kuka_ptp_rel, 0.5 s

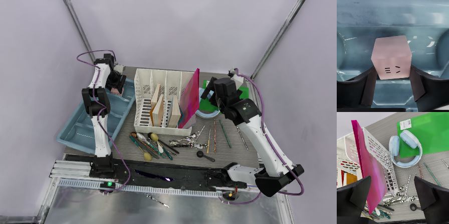R joints 32 69 84 -53 30 41, 302 -191 330, 84 -5 -54, -24 -93 -28, 90. L joints 7 140 132 -69 4 18, 492 366 77, 22 -5 -97, -20 -98 0, 62. Camera -185 -2 978, 51 2 -86, 7 -100 2

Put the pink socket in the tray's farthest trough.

L: PTP_REL {A1 -0.02, A2 -0.81, A3 -5.05, A4 4.58, A5 -0.08, A6 -0.10}
L: GRIP(47.6)
